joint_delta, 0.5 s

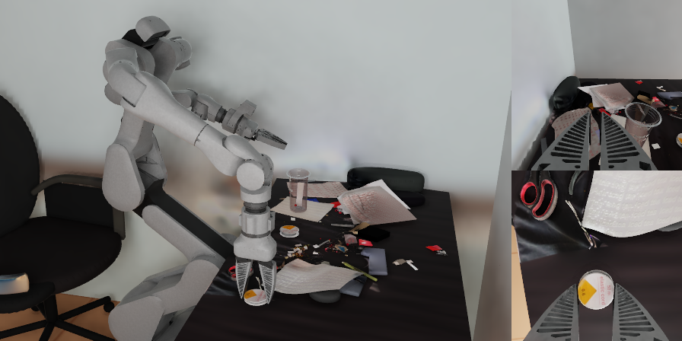R joints 27 -58 -129 -67 20 -2 61, 531 -466 60, 0 0 -100, 100 0 0, 61. L joints 141 -4 -11 -163 -9 26 1, 353 309 208, 91 12 -40, 13 -99 0, 17. Camera 967 -1665 860, -32 88 -34, 94 34 0

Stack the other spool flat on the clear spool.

R527497495383504394484497 L500500500500500500500502
